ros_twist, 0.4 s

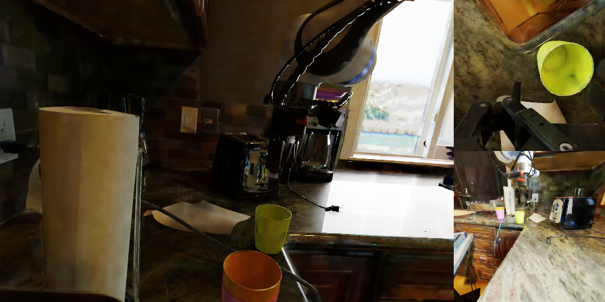R 456 153 135, -4 10 -99, -38 92 11, 74. Camera 129 574 314, 76 -62 -21, -62 -78 8

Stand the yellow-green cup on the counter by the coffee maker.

twist: {linear: {x: -0.006, y: -0.007, z: -0.063}, angular: {x: 0.01, y: 0.00, z: -0.01}}
gripper: {position: 0.040}
